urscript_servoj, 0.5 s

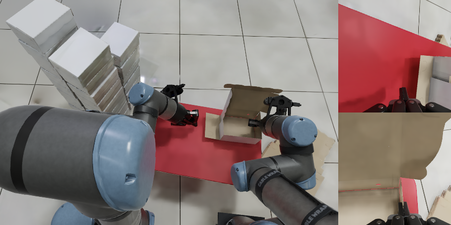R joints -74 -84 -153 -8 82 17, 410 -311 70, 45 -2 -89, -5 -100 0, 3. L joints -92 -103 -139 -19 51 -13, 394 -65 42, 9 -63 -77, 11 -76 64, 0. Camera 25 16 886, 43 3 -90, 11 -99 2
servoj([-1.2867, -1.4716, -2.6622, -0.1377, 1.4228, 0.2955]) # right
rq_move(247) # right
servoj([-1.6065, -1.8029, -2.4346, -0.3362, 0.8884, -0.2244]) # left
rq_move(255) # left

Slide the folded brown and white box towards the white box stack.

servoj([-1.2857, -1.4533, -2.6554, -0.1594, 1.4227, 0.2964]) # right
rq_move(255) # right
